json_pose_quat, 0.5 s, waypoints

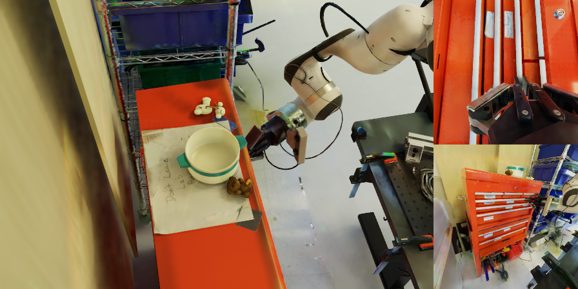R 736 -117 177, 85 53 -7, 8 0 100, 12. Camera 877 632 1296, -7 -58 -81, -99 11 0
{"arm": {"position": [0.736, -0.117, 0.177], "rotation": [0.318, 0.369, 0.633, 0.602], "gripper": 0.012}}

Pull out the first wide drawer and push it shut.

{"arm": {"position": [0.731, -0.115, 0.180], "rotation": [0.323, 0.369, 0.631, 0.601], "gripper": 0.031}}
